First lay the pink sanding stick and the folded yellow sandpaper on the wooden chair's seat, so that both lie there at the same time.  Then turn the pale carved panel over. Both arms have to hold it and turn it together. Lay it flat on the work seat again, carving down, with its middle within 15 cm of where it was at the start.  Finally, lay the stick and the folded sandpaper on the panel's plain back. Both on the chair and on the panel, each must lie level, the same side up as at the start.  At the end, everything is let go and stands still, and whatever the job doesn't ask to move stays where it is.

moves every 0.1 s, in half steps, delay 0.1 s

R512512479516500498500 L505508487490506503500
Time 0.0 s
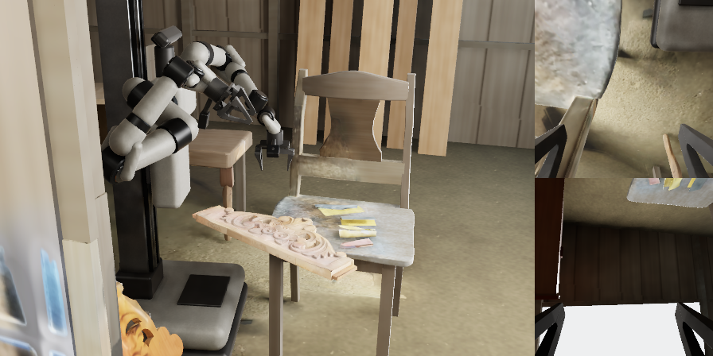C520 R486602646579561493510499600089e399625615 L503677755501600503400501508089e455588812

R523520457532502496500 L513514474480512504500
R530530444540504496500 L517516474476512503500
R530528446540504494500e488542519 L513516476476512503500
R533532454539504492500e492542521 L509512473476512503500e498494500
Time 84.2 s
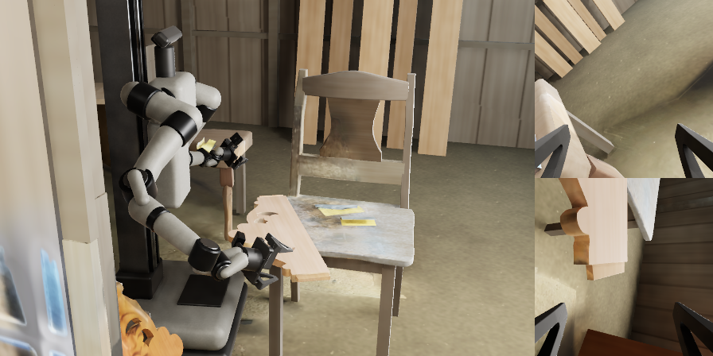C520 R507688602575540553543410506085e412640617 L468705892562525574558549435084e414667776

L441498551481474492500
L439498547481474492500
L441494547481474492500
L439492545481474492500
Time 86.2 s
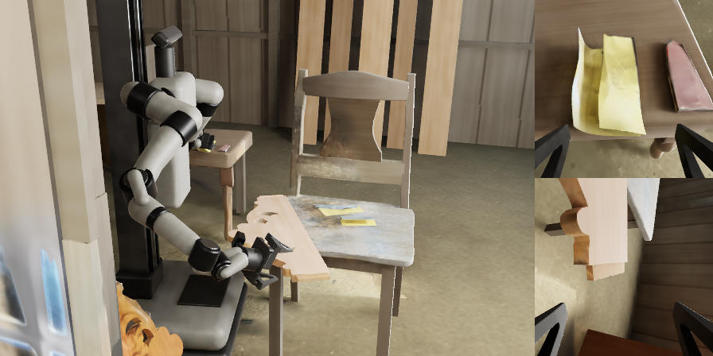C520 R507688602575540553543410506085e412640617 L425703917522555581596504471084e422657793

L487500510494494497500
L489498509494494497500
L493496507498496496500
L496496504
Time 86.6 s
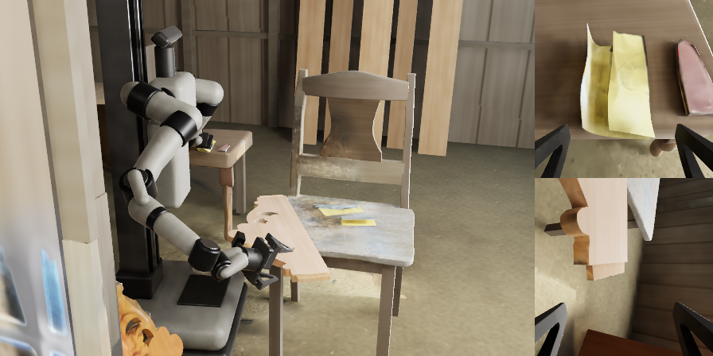C520 R507688602575540553543410506085e412640617 L424703919521557579596503473084e422655795

L496498502
L496498500
L496496502
L496496502
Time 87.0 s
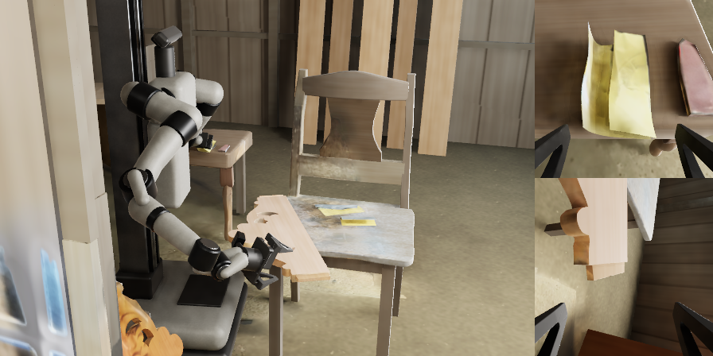C520 R507688602575540553543410506085e412640617 L424703918521557579596502474084e423655795

hold
hold
hold
hold
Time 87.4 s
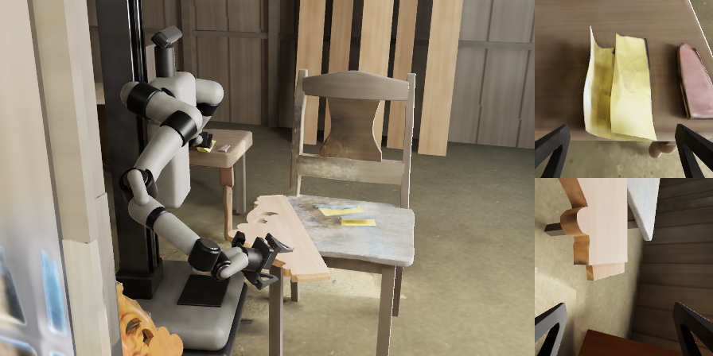C520 R507688602575540553543410506085e412640617 L423703919521557580597502474084e423654796

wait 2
L503508508
L504516516
L508518519
L514512519
L510504517
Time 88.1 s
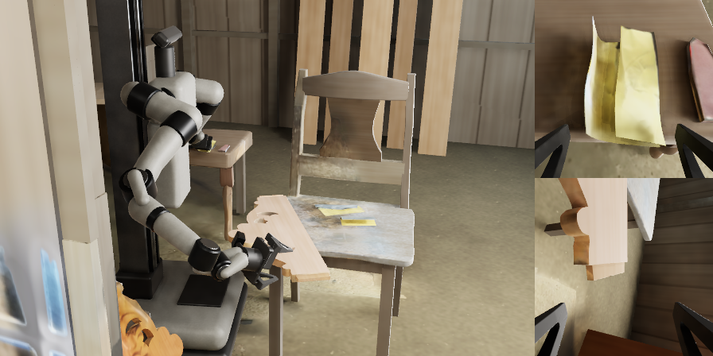C520 R507688602575540553543410506085e412640617 L423707921520558579597500475084e425651800

L507506511
L507508507
L506508503
L505506506
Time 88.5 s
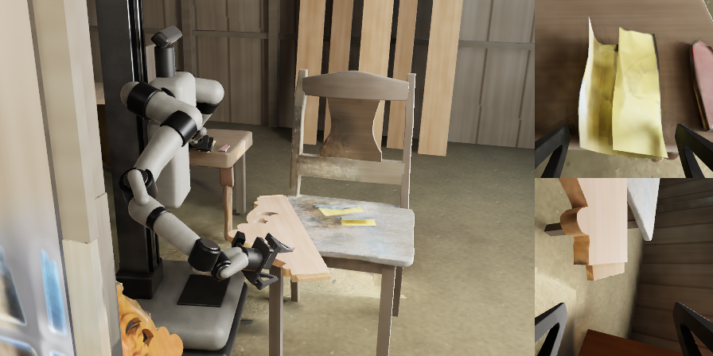C520 R507688602575540553543410506085e412640617 L424709923520558579597500475084e427648804

L507506505
L507506505
L506504503
L504504502
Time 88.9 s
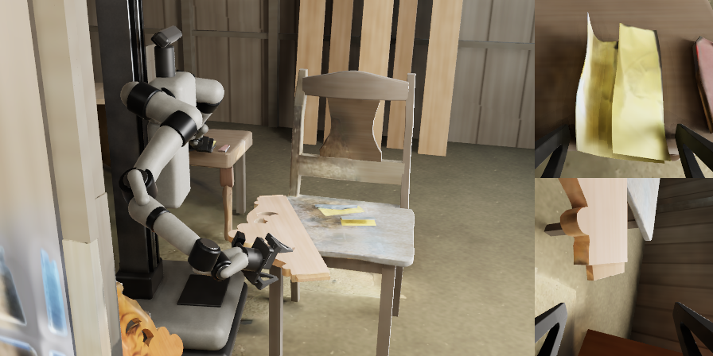C520 R507688602575540553543410506085e412640617 L424710924520557579597501475084e428646806

L504504500500502500494
L504504500498500500494
L504504500498500502488
L506504499500502502488
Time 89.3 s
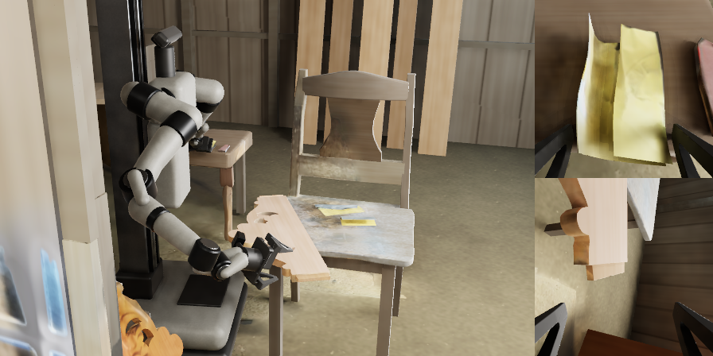C520 R507688602575540553543410506085e412640617 L424710924520558579597500475074e429645806

L502504498500502502488
L502504498500502502488
L500502498500500500488
L500500500500500500488
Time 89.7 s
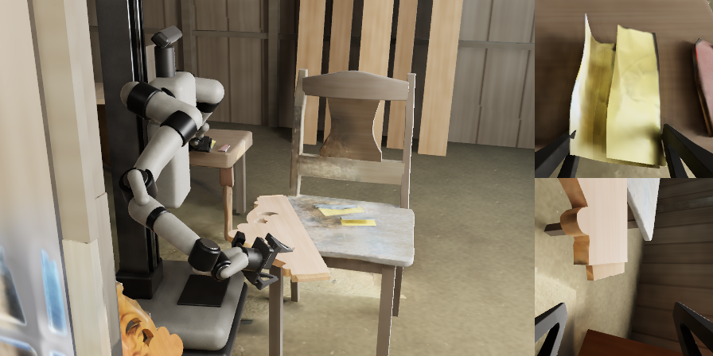C520 R507688602575540553543410506085e412640617 L424710924520557579597500475063e429645807

L500502500500502500494
L500502500500500500494
L500502498500500500494
L500500498500500500504
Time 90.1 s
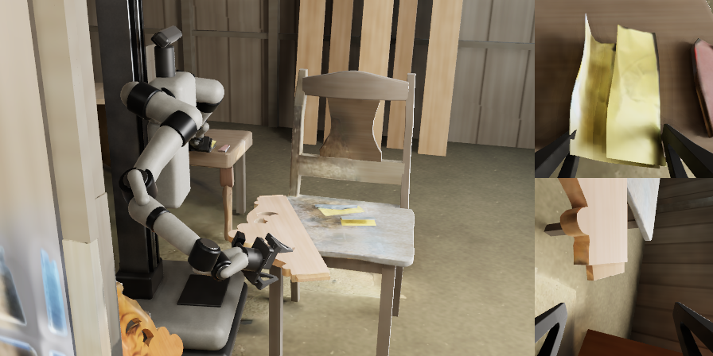C520 R507688602575540553543410506085e412640617 L425710924520557580597501475063e429645807

hold
hold
hold
L498490496
L497482492
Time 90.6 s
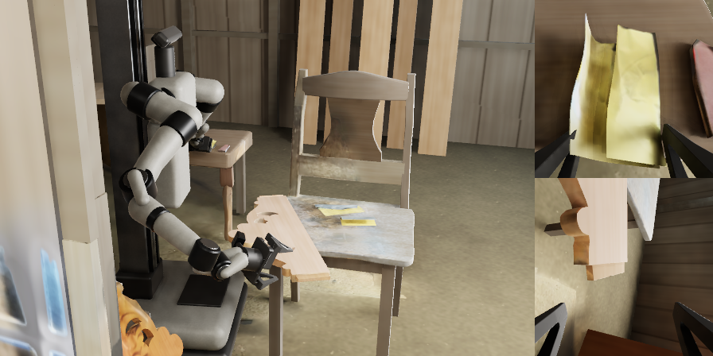C520 R507688602575540553543410506085e412640617 L425709924520557580597501475063e428646805

L498478486
L494482479
L489480475
L491478475
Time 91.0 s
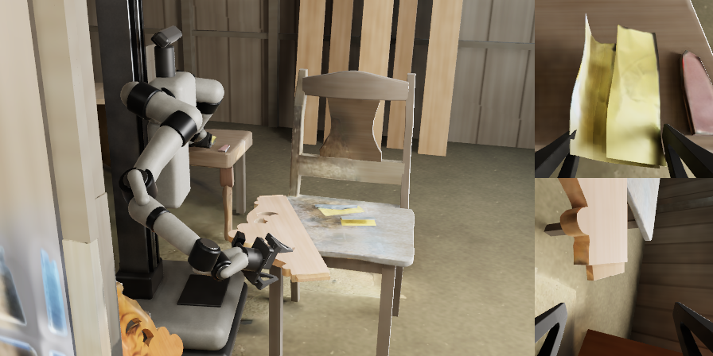C520 R507688602575540553543410506085e412640617 L425703921520557580597500475063e425653798

L494470460500504500500
L494466446502508500500
L507480439504520498500
L521498437504532496500
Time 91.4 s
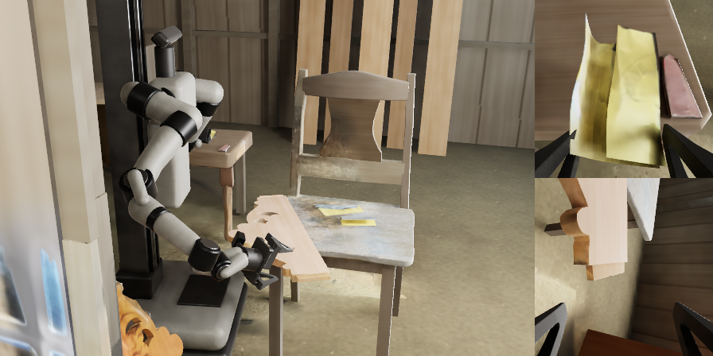C520 R507688602575540553543410506085e412640617 L426695913528554580594500467063e420659789

L533508440501536494500
L542512443501536494500
L554510448502536496500
L554510448502534496500
